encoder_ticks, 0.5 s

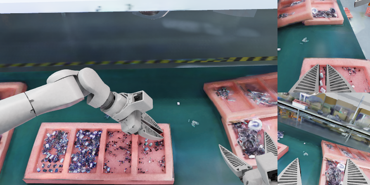R joints -156 6 5 -167 -21 -23 17, 360 -258 164, 93 0 -37, 12 -94 31, 119. L joints 19 53 79 -109 -39 34 -46, 460 -26 59, -2 -65 -76, -100 3 0, 16. Camera 10 46 796, 66 -1 -75, -3 -100 -1
270,2119,2104,142,1811,1785,2239,119,2269,2656,2951,809,1603,2433,1521,16

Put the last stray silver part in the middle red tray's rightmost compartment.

270,2119,2104,142,1811,1785,2239,119,2251,2537,2932,964,1587,2440,1523,18
